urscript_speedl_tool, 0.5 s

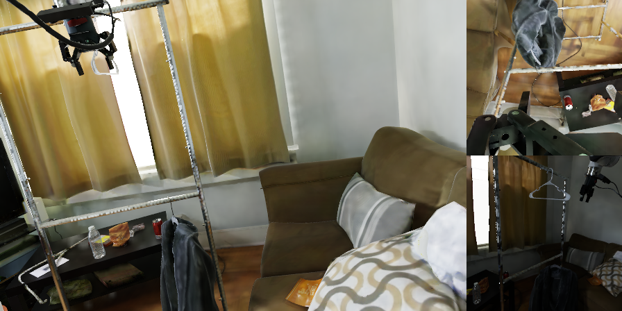R -394 -122 912, -2 97 23, -100 -1 -2, 85. Camera 826, -4 22 97, 98 19 0

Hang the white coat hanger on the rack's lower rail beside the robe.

speedl(in_tool([-0.086, 0.073, -0.070, -0.01, -0.13, -0.19]), a=5)
rq_move(0)
